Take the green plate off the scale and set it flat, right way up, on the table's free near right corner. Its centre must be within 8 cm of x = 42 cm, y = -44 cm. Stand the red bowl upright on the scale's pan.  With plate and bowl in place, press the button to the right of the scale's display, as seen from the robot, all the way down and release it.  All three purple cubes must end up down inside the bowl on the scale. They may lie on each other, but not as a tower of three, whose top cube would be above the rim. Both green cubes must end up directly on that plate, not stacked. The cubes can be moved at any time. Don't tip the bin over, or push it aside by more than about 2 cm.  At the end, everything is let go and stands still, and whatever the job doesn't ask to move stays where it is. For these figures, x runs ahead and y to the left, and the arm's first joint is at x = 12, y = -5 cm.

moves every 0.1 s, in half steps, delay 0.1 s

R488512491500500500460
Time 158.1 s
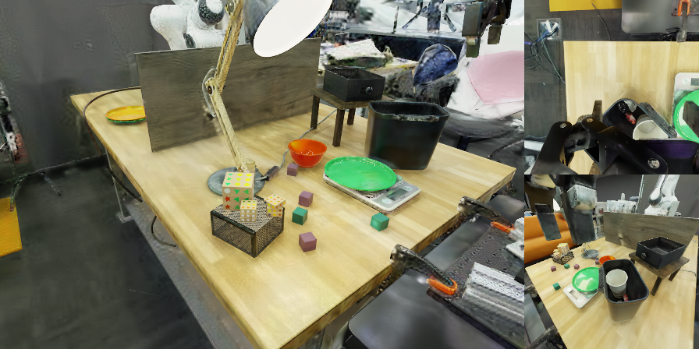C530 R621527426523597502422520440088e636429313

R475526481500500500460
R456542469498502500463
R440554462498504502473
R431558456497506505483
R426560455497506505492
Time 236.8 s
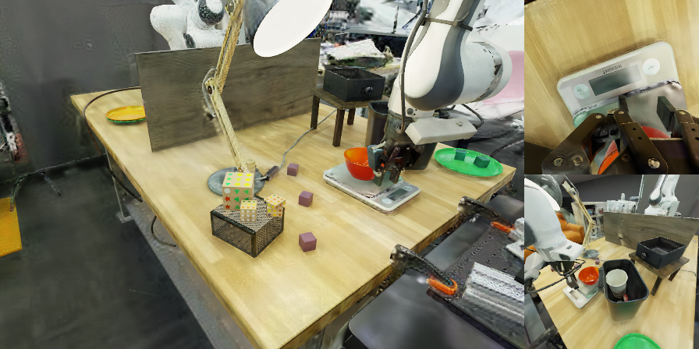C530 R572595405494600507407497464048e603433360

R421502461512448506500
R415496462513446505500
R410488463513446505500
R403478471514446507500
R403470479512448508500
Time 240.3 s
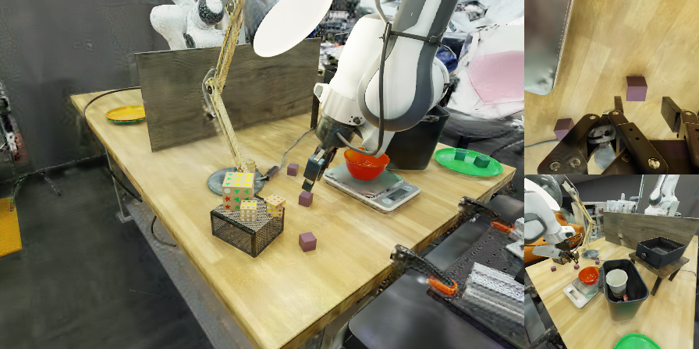C530 R531592400477596514449500414048e590438360

hold
hold
hold
hold
hold
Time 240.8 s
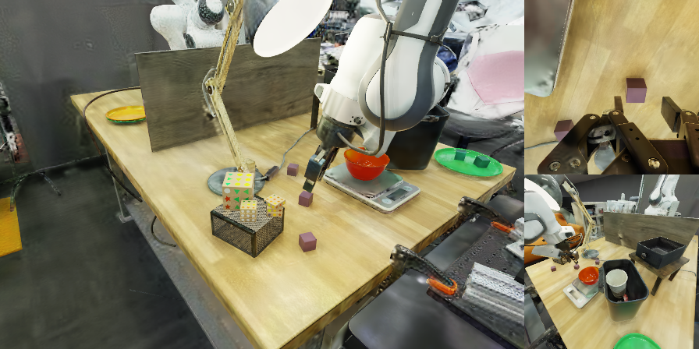C530 R532593399478597513449500414048e590438361

R493518504
R489532507
R487544507
R484550510
R478552511
R476548514
R478544513
R478542513
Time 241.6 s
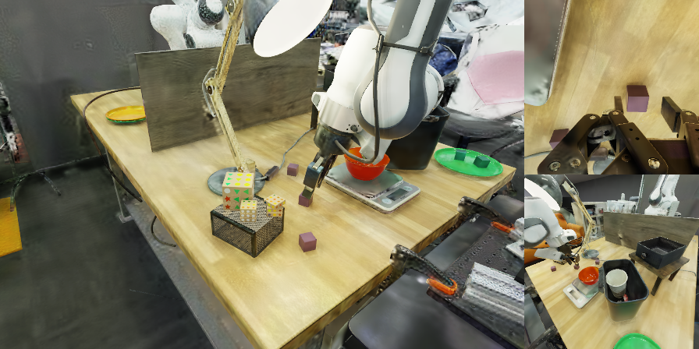C530 R531598399479597512449500414048e586441363

R480540513
R480540513
R482534512
R484528510
R486522509
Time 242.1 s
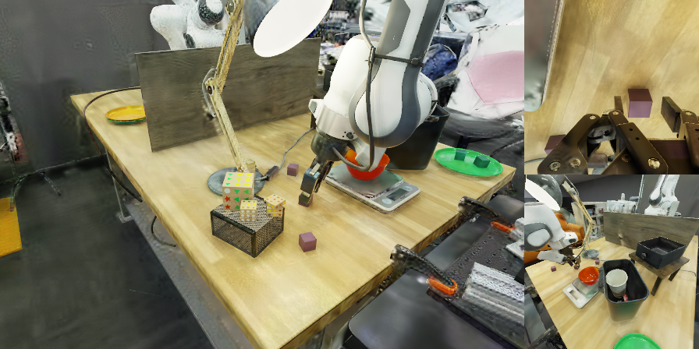C530 R530601400479597512449500414048e584443365

R486518509
R488518509
R488518509
R491518506502500502460
R493514506502500502460
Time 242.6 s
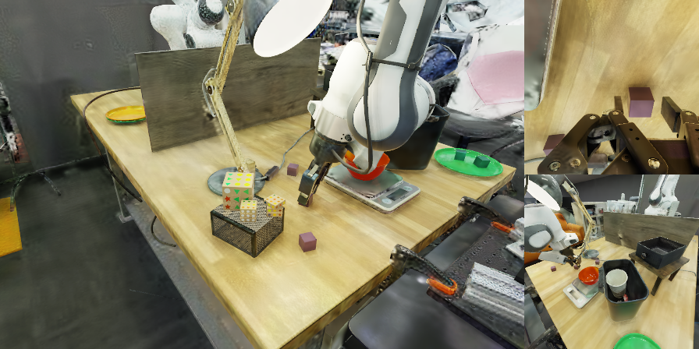C530 R529602401478597513449500414046e582445366

R495508503502502500460
R498502502500502500464
R500498500500502500474
R502498500500502500474
R504498499500502500474
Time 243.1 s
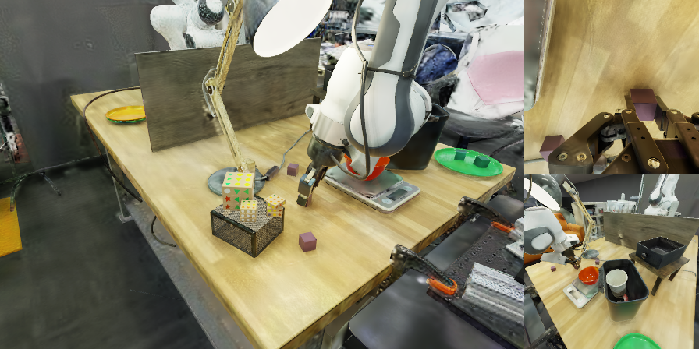C530 R528604401478597514449501414026e580446367

hold
hold
hold
hold
hold
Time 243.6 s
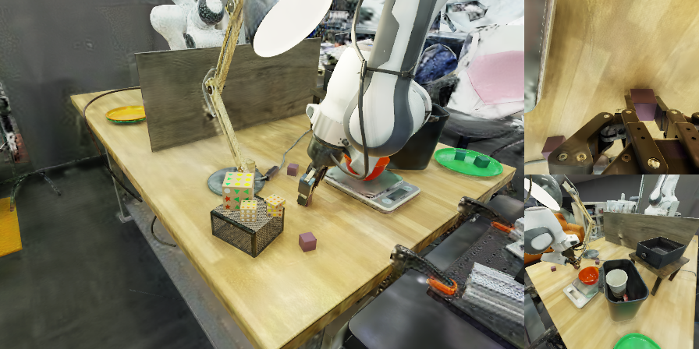C530 R528604401478597514449501414026e581446366

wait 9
R502478500
R502458500
R520436506500504500490
R538420512498506498490
R564422520498514498490
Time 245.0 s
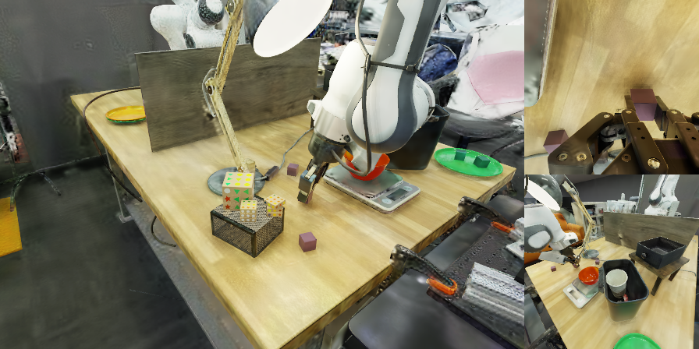C530 R529599401477596514448500415026e584443364

R582428528498520498490
R589436537500524498490
R584440542497526497490
R569438550498528498490
R558434558498532498490
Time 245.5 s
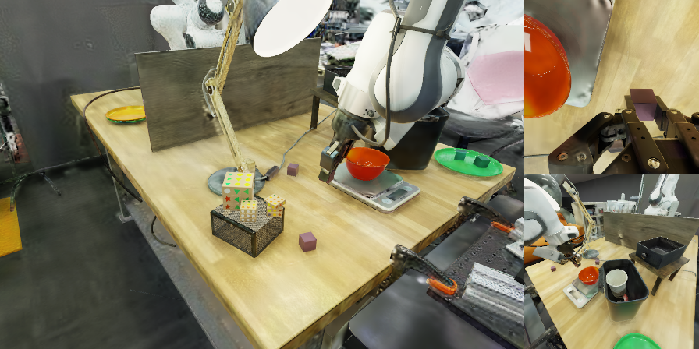C530 R543589409480596517438501422026e596435360

R552434564498534500490
R550434565498536500490
R556440565498536500490
R564448565498534498490
R573464559498534498490
